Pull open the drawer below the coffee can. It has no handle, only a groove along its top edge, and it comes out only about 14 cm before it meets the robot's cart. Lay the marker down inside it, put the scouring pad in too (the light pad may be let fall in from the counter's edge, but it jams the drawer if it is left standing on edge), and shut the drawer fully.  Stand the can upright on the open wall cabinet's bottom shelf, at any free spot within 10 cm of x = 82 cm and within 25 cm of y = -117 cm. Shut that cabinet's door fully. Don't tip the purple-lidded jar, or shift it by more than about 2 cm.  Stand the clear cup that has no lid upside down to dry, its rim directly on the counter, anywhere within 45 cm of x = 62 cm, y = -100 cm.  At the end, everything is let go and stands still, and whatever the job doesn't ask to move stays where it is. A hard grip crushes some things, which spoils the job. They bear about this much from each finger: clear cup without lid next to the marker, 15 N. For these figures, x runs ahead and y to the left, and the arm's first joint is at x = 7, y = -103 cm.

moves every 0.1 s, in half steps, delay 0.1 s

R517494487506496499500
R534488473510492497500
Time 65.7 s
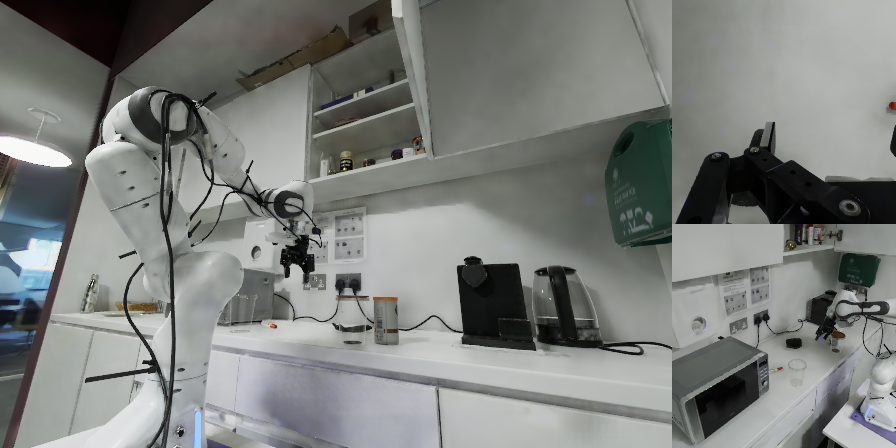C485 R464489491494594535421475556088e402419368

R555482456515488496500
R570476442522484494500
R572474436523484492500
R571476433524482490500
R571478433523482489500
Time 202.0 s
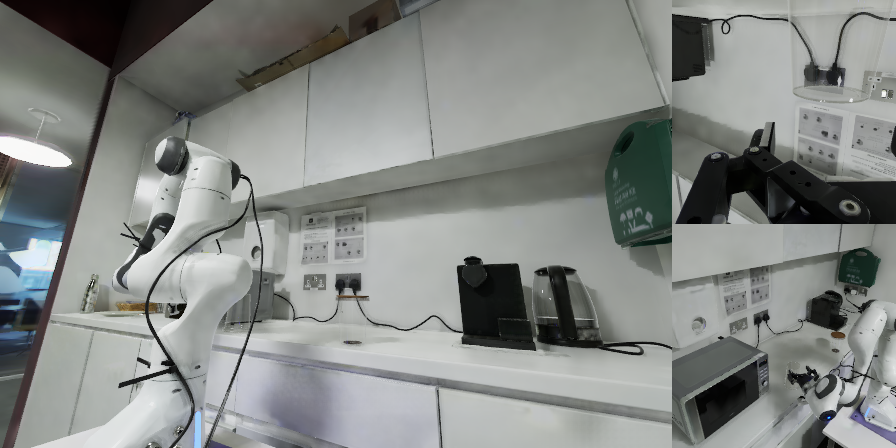C485 R397495515588506547453500588088e403414422

hold
hold
hold
hold
hold
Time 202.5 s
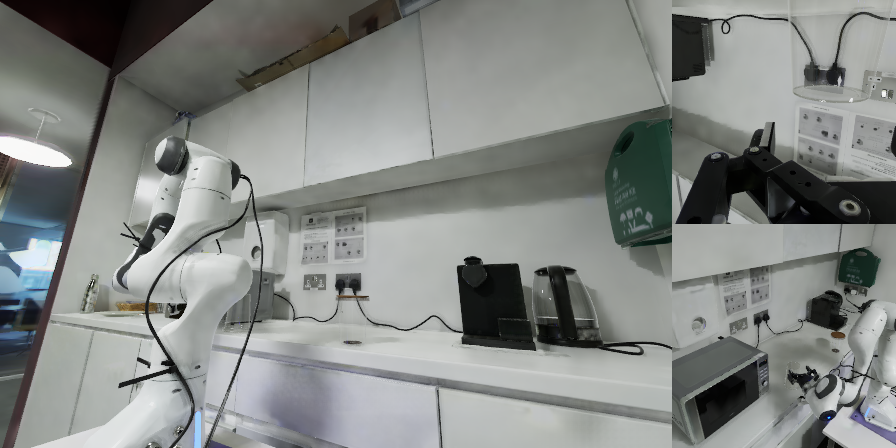C485 R397494515588506547453500588088e403414422

done
